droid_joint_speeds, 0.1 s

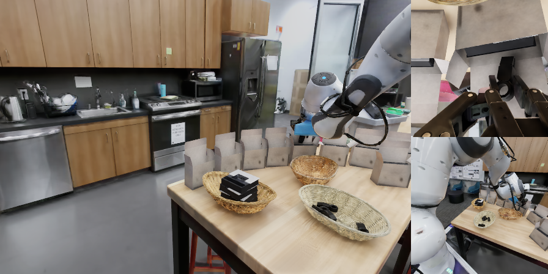R joints -9 24 -17 -107 -39 168 59, 705 -320 132, 47 -47 -74, 71 71 -1, 25. Camera 77 516 423, 84 -45 -31, -47 -88 1

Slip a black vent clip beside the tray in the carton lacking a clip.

[0.03, 0.07, -0.04, 0.01, -0.05, 0.05, 0.08, 1.00]
